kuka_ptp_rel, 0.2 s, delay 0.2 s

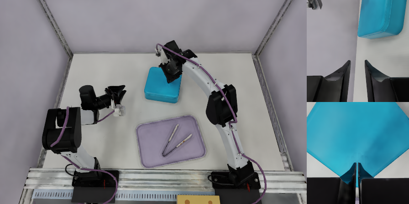R joints 30 139 132 -57 -3 -2, 466 -23 105, 36 28 -89, 55 -83 -4, 2. L joints 5 96 32 44 63 87, 391 196 135, 49 -86 -14, -38 -6 -92, 22. Camera -160 18 965, 50 3 -86, 2 -100 -3

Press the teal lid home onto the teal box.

R: PTP_REL {A1 0.11, A2 0.33, A3 0.46, A4 -0.16, A5 0.43, A6 0.18}
R: GRIP(2.0)
L: GRIP(21.9)
